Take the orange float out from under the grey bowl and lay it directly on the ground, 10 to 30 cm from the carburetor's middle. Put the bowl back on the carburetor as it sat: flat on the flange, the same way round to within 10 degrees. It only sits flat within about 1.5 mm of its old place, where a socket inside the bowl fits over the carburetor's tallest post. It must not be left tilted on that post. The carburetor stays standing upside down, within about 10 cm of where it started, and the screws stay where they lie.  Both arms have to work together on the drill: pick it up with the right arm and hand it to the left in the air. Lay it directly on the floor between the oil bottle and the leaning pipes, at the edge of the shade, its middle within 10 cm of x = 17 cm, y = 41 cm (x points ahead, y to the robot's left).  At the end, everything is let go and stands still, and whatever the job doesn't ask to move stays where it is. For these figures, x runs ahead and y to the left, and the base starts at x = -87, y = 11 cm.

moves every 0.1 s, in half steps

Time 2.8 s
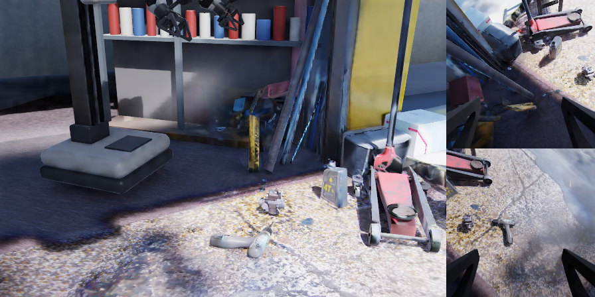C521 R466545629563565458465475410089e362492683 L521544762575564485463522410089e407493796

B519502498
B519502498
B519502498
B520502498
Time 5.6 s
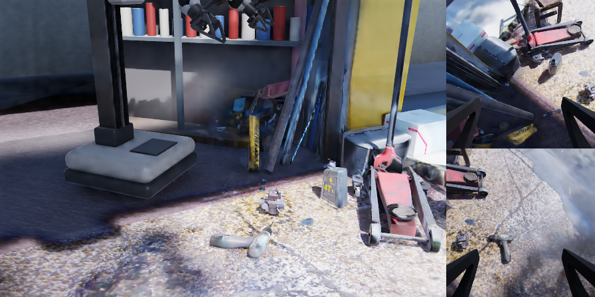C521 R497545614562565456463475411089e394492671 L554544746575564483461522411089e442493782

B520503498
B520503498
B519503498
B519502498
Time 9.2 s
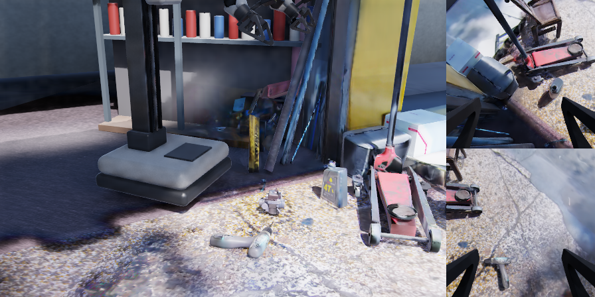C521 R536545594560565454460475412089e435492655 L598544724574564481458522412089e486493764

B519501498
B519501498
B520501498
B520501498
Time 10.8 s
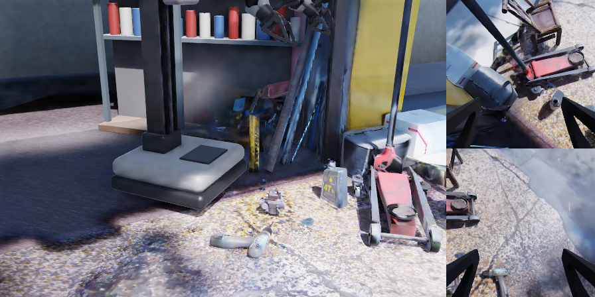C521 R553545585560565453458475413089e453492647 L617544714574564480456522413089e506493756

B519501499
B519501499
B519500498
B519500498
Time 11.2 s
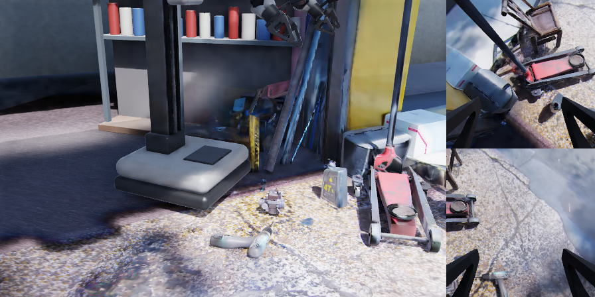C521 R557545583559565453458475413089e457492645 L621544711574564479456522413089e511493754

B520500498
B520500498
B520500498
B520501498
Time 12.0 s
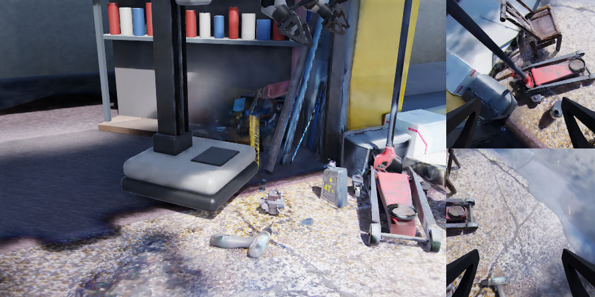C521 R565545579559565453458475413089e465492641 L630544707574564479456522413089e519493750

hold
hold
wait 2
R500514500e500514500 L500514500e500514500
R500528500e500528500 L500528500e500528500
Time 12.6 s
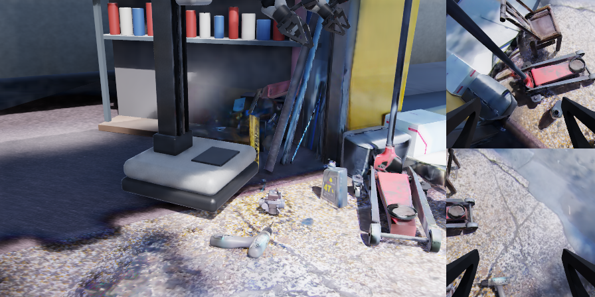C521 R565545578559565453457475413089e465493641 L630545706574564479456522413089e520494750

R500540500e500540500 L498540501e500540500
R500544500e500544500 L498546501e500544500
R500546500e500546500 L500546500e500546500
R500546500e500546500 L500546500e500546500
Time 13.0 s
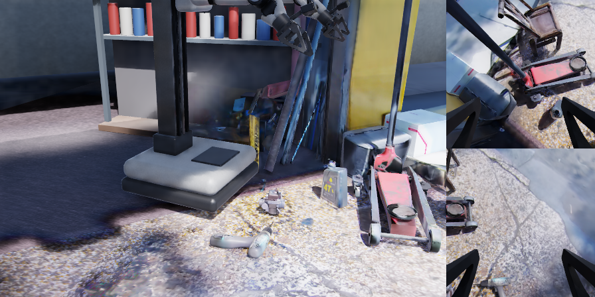C521 R565552578559565453457475413089e465500641 L630552706574564479456522413089e520500750

R500546500e500546500 L498546501e500546500
R500544500e500544500 L498546501e500544500
R500544500e500544500 L500546500e500544500
R500544500e500544500 L500546500e500546500
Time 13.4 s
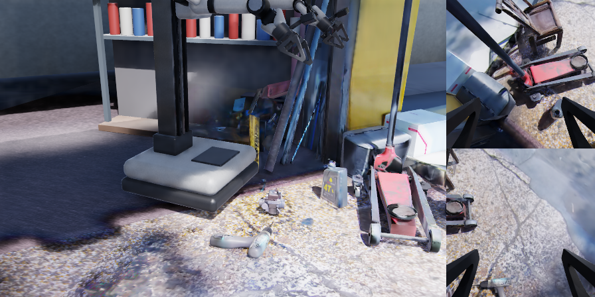C521 R565559578559565453457475413089e465507641 L630559706574564479456522413089e520507750

R500546500e500546500 L500546500e500546500
R500546500e500546500 L500546500e500546500
R500546500e500546500 L501546502e500546500
R500546500e500544500 L501544502e500546500
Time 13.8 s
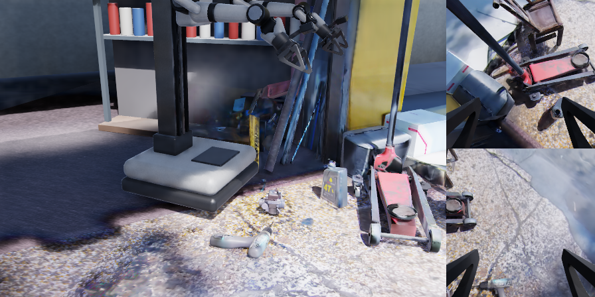C521 R565566578559565453457475413089e465514641 L630566706574564479456522413089e520514750

R501546502e500544500 L500544500e500544500
R500544500e500544500 L500544500e500544500
R500542500e500544500 L500546500e500546500
R500544500e500546500 L500546500e500546500
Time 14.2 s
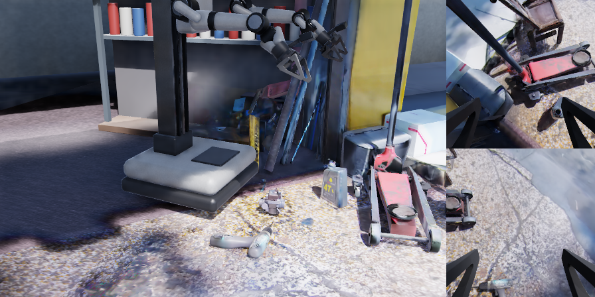C521 R565573578559565453457475413089e465521641 L630573706574564479456522413089e520521750

R499546498e500546500 L500544500e500546500
R499544498e500544500 L500544500e500546500
R500544500e500544500 L498546501e500544500
R500546500e500544500 L498546501e500544500
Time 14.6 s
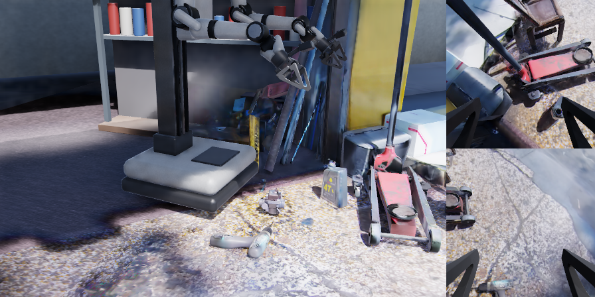C521 R565580578559565453457475413089e465528641 L630580706574564479456522413089e520528750

R500544500e500544500 L498546501e500546500
R500544500e500546500 L500546500e500546500
R500546500e500546500 L500546500e500546500
R501546502e500546500 L498548501e500546500
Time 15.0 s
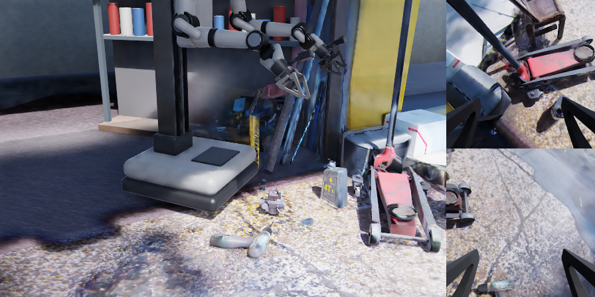C521 R565587578559565453457475413089e465535641 L630587706574564479456522413089e520535750

R500544500e500544500 L498546501e500546500
R500544500e500544500 L498546501e500546500
R500544500e500544500 L500546500e500546500
R500546500e500546500 L500546500e500546500
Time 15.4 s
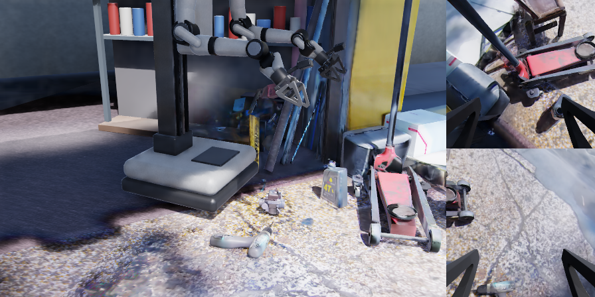C521 R565594578559565453457475413089e465542641 L630594706574564479456522413089e520542750

R499546498e500546500 L498548501e500546500
R499544498e500544500 L498546501e500546500
R500544500e500544500 L500546500e500544500
R501544502e500544500 L499546498e500546500
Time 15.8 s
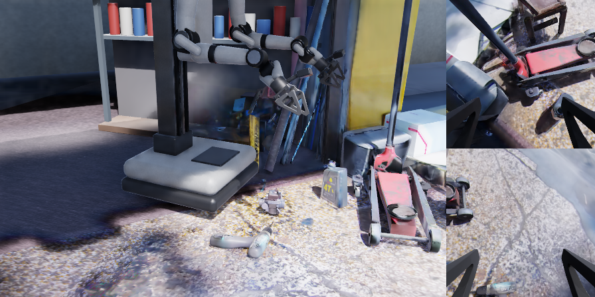C521 R565601578559565453457475413089e465549641 L630601706574564479456522413089e520549750

R500546500e500546500 L498546501e500546500
R499546498e500546500 L500546500e500546500
R500546500e500544500 L500546500e500546500
R500544500e500544500 L500546500e500546500
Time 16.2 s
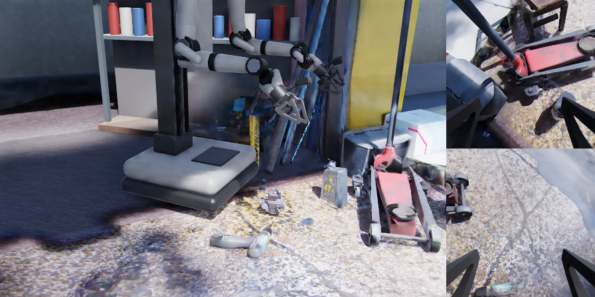C521 R565608578559565453457475413089e465556641 L630608706574564479456522413089e520556750

R500544500e500544500 L500544500e500544500
R500544500e500544500 L500544500e500544500
R500544500e500544500 L500544500e500546500
R500546500e500546500 L500546500e500546500
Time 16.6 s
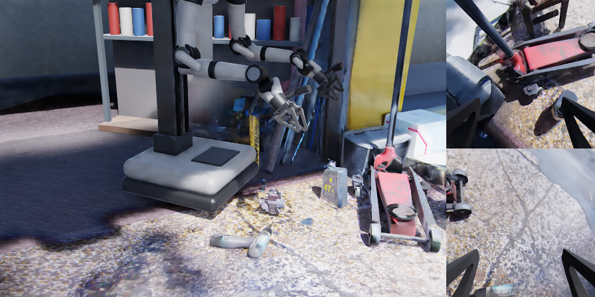C521 R565615578559565453457475413089e465563641 L630615706574564479456522413089e520563750

R500546500e500546500 L500546500e500546500
R500546500e500544500 L501546502e500546500
R499544498e500544500 L500544500e500544500
R499544498e500544500 L500544500e500544500
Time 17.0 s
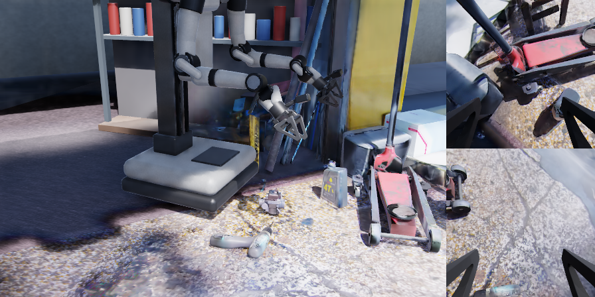C521 R565622578559565453457475413089e465570641 L630622706574564479456522413089e520570750

R500544500e500544500 L500546500e500546500
R501546502e500546500 L500546500e500546500
R500546500e500546500 L500546500e500546500
R499544498e500544500 L500544500e500546500
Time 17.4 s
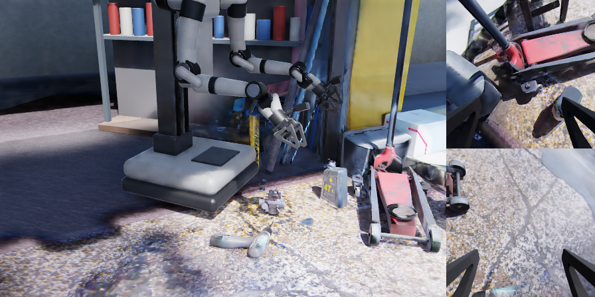C521 R565629578559565453457475413089e465577641 L630629706574564479456522413089e520577750

R500544500e500544500 L500544500e500544500
R500546500e500544500 L498546501e500544500
R500544500e500546500 L498546501e500546500
R500542500e500546500 L498546501e500546500
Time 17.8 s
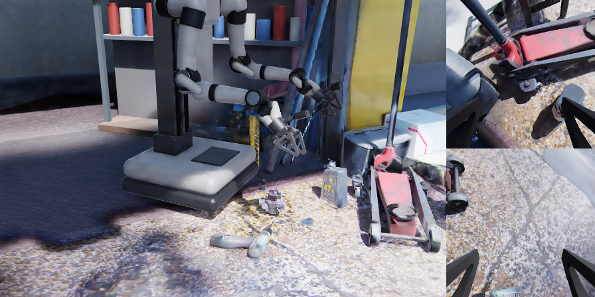C521 R565636578559565453457475413089e465584641 L630636706574564479456522413089e520584750

R500546500e500546500 L500548500e500546500
R502532499e500532500 L499534498e500534500
R500520500e500520500 L500522500e500522500
R500510500e500512500 L500510500e500512500
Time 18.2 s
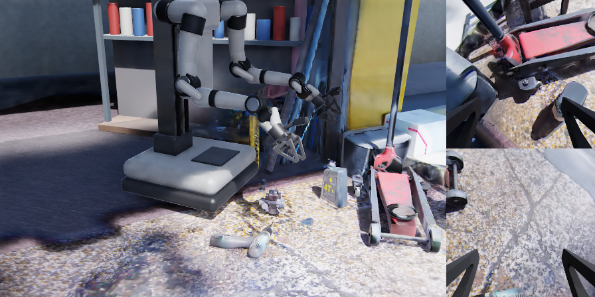C521 R565641578559565453458475413089e465588641 L630641706574564479456522413089e520589750

R500508500e500510500 L500508500e498510501
R502506499e499510498 L499508498e498512501
R501510502e499512498 L499510498e499514503
R500512500e499514498 L500512500e501514502
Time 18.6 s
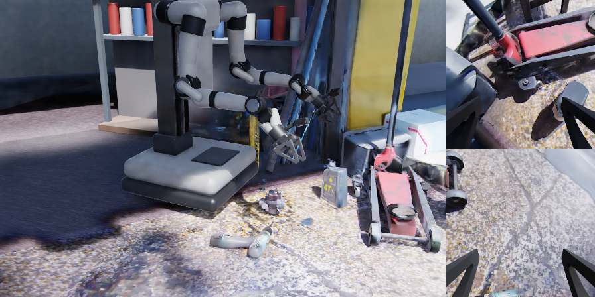C521 R565641578559565452458475413089e465589641 L630642706574564479456523413089e520590750

R500510500e500510500 L500510500e500510500
R500508500e499510498 L499506498e499512503
R500510500e499512498 L499508498e499512503
R500510500e500512500 L500510500e499512503
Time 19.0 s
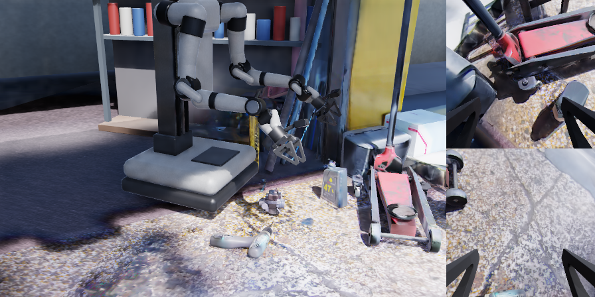C521 R565643578559565453458475413089e465590641 L630643706574564479456523413089e520591750

R500508500e500510500 L500510500e500510500
R500506500e499510498 L500508500e500510500
R499508498e499512498 L500508500e499512503
R499510498e499514498 L499508498e499514503
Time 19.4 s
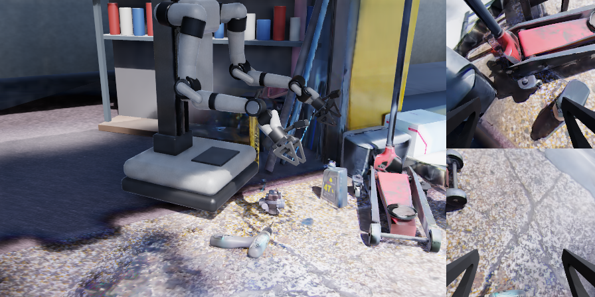C521 R565643578559565453458475413089e465591641 L630644706574564479456523413089e520591750

R499508498e499512498 L500508500e499512503
R500506500e500506500 L500504500e500506500
Re500504500 Le500504500
Re500504500 Le500504500
Re499504498 Le500504500
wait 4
R492504506503498501500 L490506494504504503500
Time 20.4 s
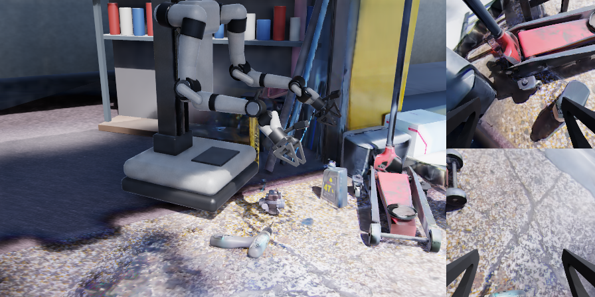C521 R565644578559565453458475413089e465592641 L630644706574564479456523413089e520592750

R484506513504498504500 L479508486504508504500
R463512528509494509500 L452514468512520510500
R444518540515492512500 L431524457517528516500
R422526553520488517490 L409532445524536521500
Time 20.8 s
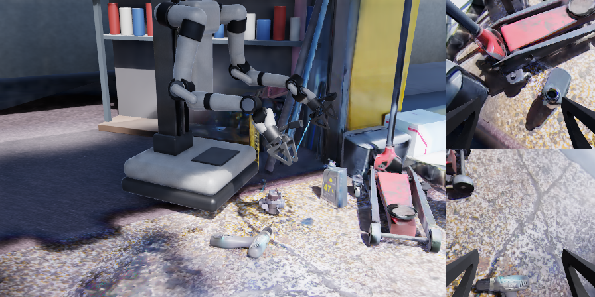C521 R558645584557572461463480409087e458593641 L620646698565571475442526423089e520591753

R410532561523486520490 L403532442528540524500
R406532563523484520488 L400526436528544524494
R404528558522486520495 L410516438526544520494
R414524552519488520492 L413514439528542520494
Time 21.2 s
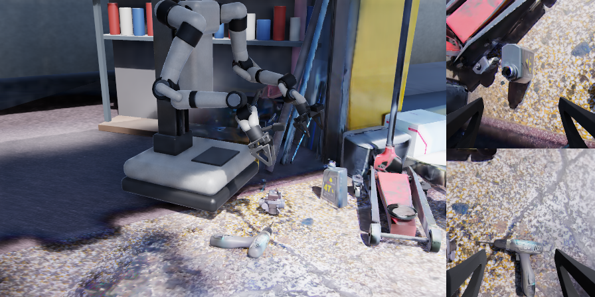C521 R541650597549584479474491404072e444592640 L598652685543586473417526450083e524587756

R424522550518488518495 L408518439528542520500
R439518540515490512494 L409518436526542520500
R448514531513492512500 L412520437527542522500
R466512522508496507500 L413518434529542521495
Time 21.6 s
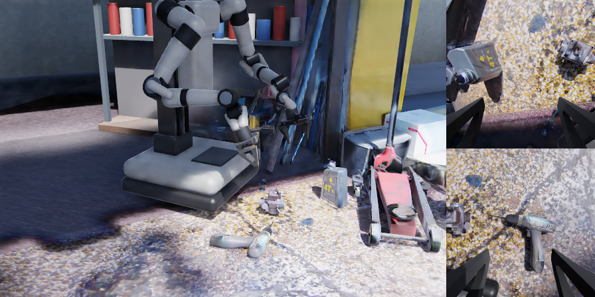C521 R529653604542590490481498402066e437590639 L577657673521596481403518482080e533580749

R478506514504496504500 L413512425526542520495
R489504505 L421508428522538518495
R494502501 L429508435520536517500
L444506448518528513500
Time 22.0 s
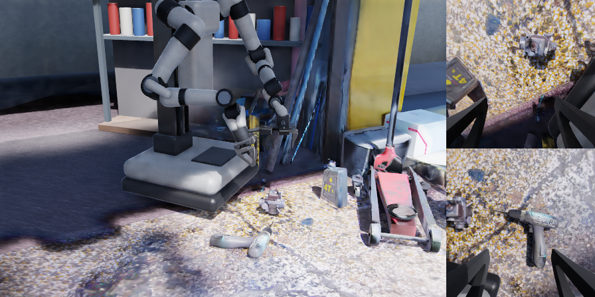C521 R528653605541591492482499402066e435590639 L560660662504600494401504510074e539573733

L455504456514522511500
L470502468507516505500
L480502479504510504500
L492502488501506502500
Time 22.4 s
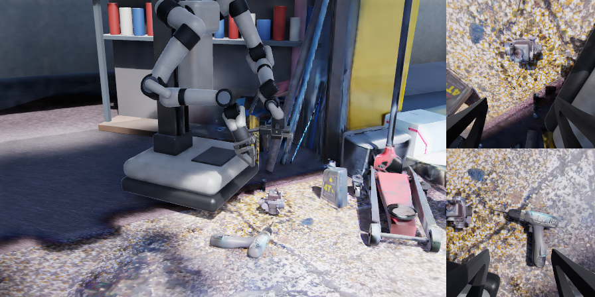C521 R527653605541591492482499402066e435590639 L554661656499600500402499519074e539570724

hold
hold
hold
hold
hold
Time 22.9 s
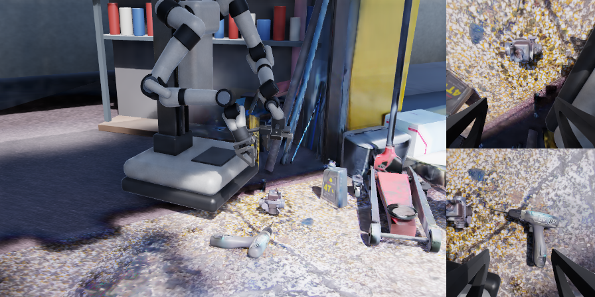C521 R527653605541591492482500402066e435590639 L554661656499600500402499520074e539570724

R502516499e501518502 L500516500e500516500
R502530499e501532502 L500530500e500530500
R500542500e501542502 L498542501e500540500
R499544498e500544500 L498546501e500544500
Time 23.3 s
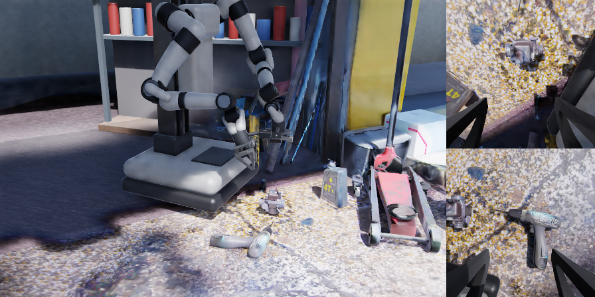C521 R527658606541591493483500402066e435594639 L554665656499600500402500520074e539574724

R499544498e500546500 L498546501e500546500
R501544497e500546500 L500546500e500546500
R501546497e501546502 L498546501e499546498
R499546498e501546502 L498546501e500544500
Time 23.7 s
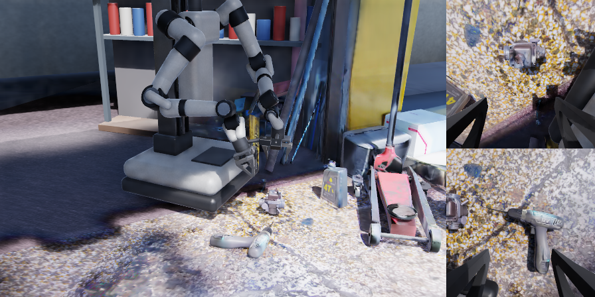C521 R527664606541591493483500402066e435601639 L554672656499600500402500520074e539581724

R499546498e500546500 L497546499e499544498
R499548498e500546500 L500546500e500546500
R499546498e501546502 L500546500e500546500
R499546498e501546502 L500546500e500546500
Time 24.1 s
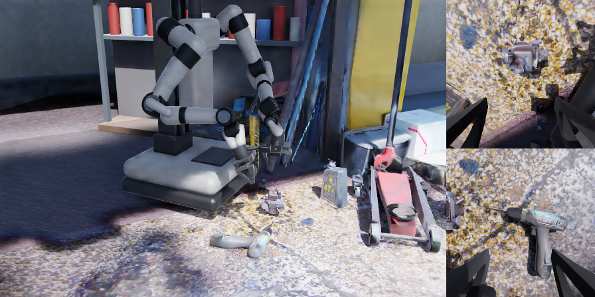C521 R527671606541591493483500402066e435608639 L554679656500600500402500520074e539588724

R499546498e500544500 L498546501e500546500
R499546498e500544500 L499546503e500546500
R499546498e501546502 L498546501e500546500
R500546500e501546502 L497546499e499546498
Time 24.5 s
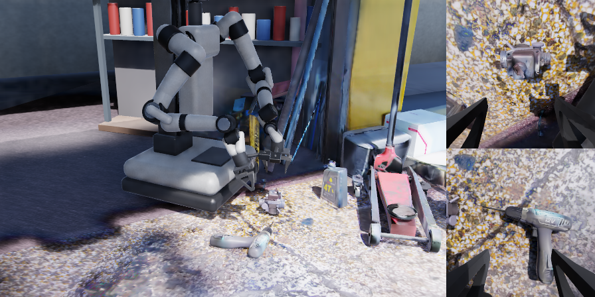C521 R527678606541591493483500402066e435615639 L554686656500600500402500520074e539595724

R499546498e501546502 L498546501e500546500
R499546498e500546500 L498546501e500546500
R499534498e500534500 L498534501e500534500
R499522498e501522502 L498522501e500522500
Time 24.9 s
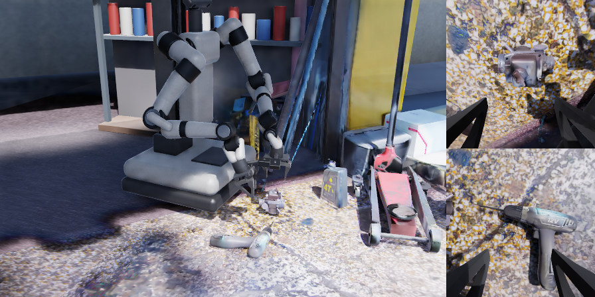C521 R527684605541591493483500402066e435621639 L555692656500600500402500520074e539601724

R499514498e500512500 L498512501e500512500
R499512498e500510500 L498510501e500510500
R500510500e500512500 L495512503e500512500
R501510502e500514500 L495514503e500512500
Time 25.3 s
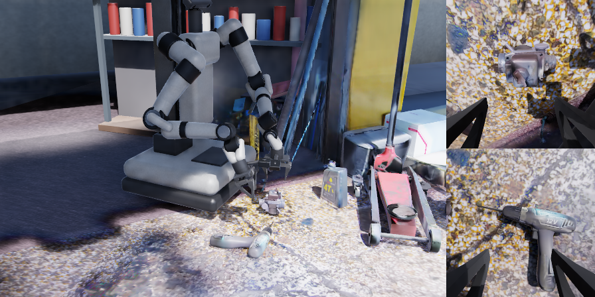C521 R528685605542591492483499401066e435622639 L555693656500600500402500521074e539602724

R501512502e499514498 L496512500e503512501
R498516501e500514500 L500510500e503512501
R500512500e500512500 L501508502e500510500
R500510500e502510499 L501508502e500510500
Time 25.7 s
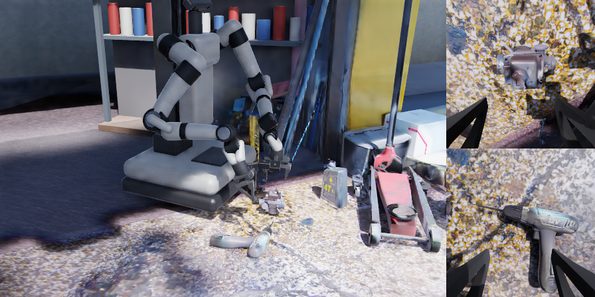C521 R528686605542591492483500401066e435623639 L555694656500600500402500521074e539603724

R500510500e499512498 L498510501e502510499
R500510500e499514498 L494512501e503512501
R499512498e499516498 L496510500e503512501
R498516501e500516500 L503510501e503514501
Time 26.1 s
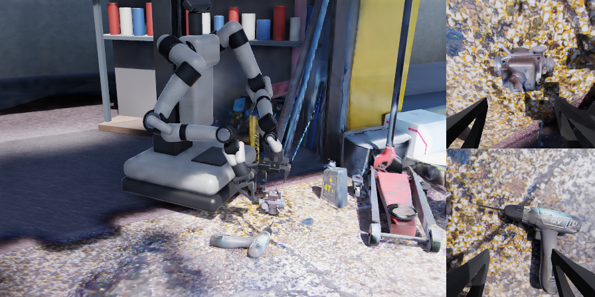C521 R528688606542591493483501402066e435624639 L554695656498600500402499520074e539604724

R499510498e500508500 L503508501e500508500
R498506496e502506499 L501504502e500506500
R499506498e500506500 L499504503e500504500
R500506500e500506500 L499504503e500504500
R499506498e500506500 Le500504500
hold
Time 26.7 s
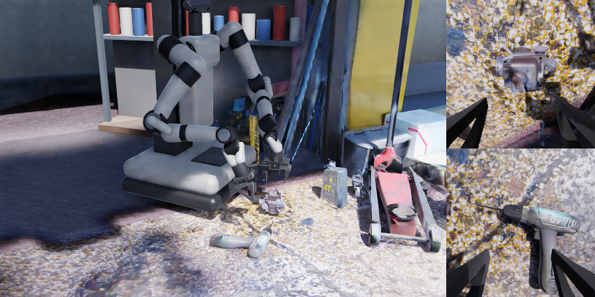C521 R527688605542591493483500402066e435625639 L554696656499600500402499521074e539604724

hold
hold
hold
L501508497
L501514497
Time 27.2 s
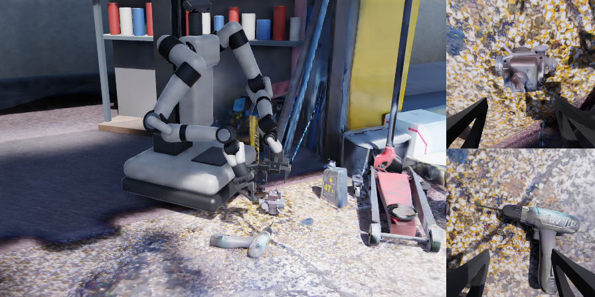C521 R527688605542591492483500402066e435625639 L554696657499600501402499520074e539605724

L502516499
L501514493
L504512491
L502510495500498500500
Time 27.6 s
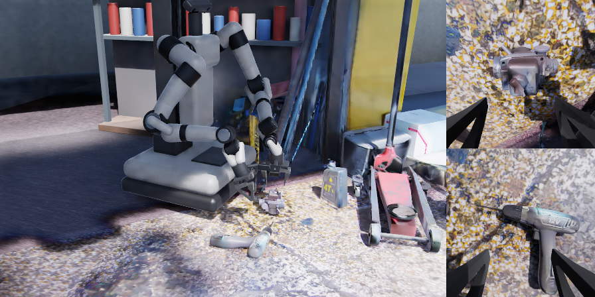C521 R528688605542591492483500402066e435625639 L554699657499600501402499520074e538605723

L500512496
L502514495
L502512495
L502512495
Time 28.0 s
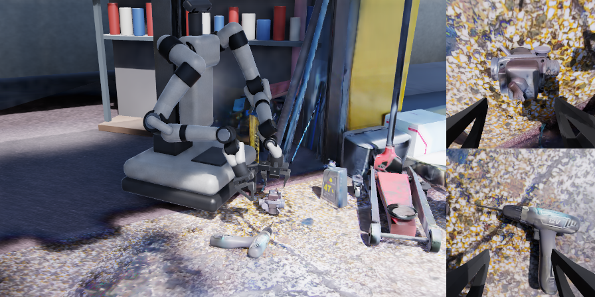C521 R528688605542591492483500402066e435625639 L554702657498600502402498519074e537606721

L502514495
L502512495
L500514496
L502514495
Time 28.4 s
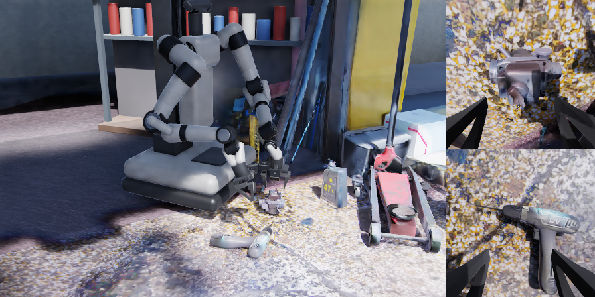C521 R528688605542591492483500402066e435625639 L554704657499600501402498519074e536607720

L502512495
L500512496
L502514495
L502512495
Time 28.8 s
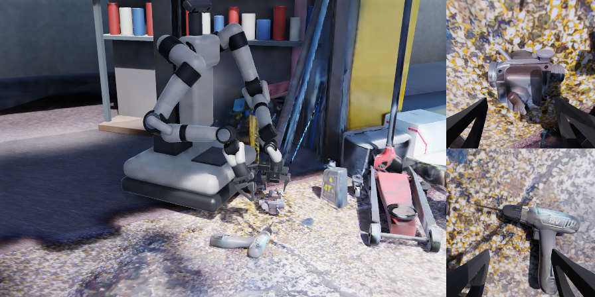C521 R528688605542591492483500402066e435625639 L554706657499600501402498519074e535607719

L502512495
L502514495
L502512495
L500512496
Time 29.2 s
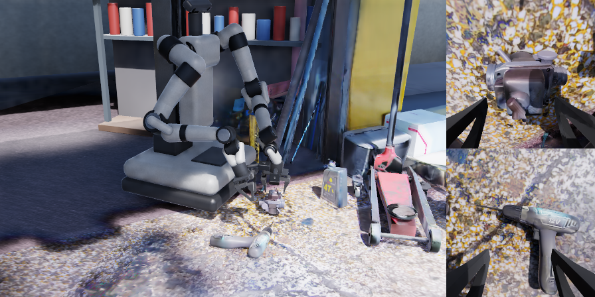C521 R528688605542591492483500402066e435625639 L554709657499600502402498519074e534608718

L502514495
L502512495
L500512496
L499514494
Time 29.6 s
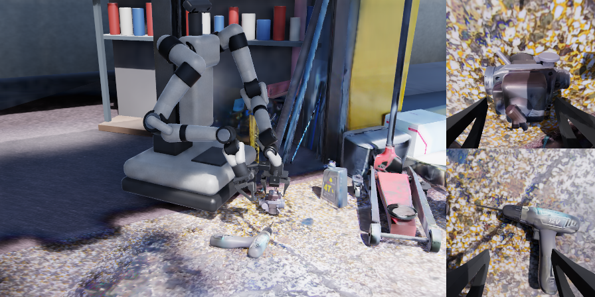C521 R528688605542591492483500402066e435625639 L554711657499600501402498519074e533608717

L502512495
L500506496
L502502495
L502500495
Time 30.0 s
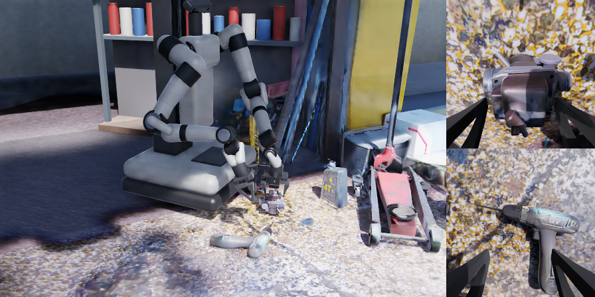C521 R528688605542591492483500402066e435625639 L554712657499600501402498519074e532609716

L502500495
L503502496
L503502496
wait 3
L500502500499498498494
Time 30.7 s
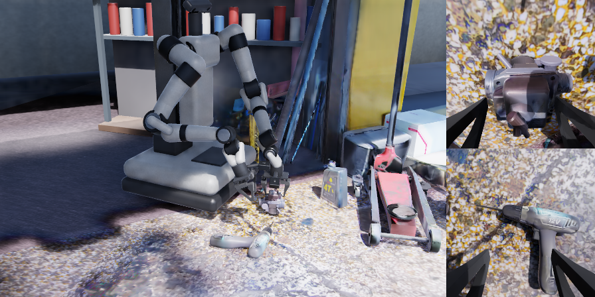C521 R528688605542591492483500402066e435625639 L555712656499600501402499519073e532609716

L500502500499498498494
L497504504500500500488
L500502500500500500488
L500500500500500500488
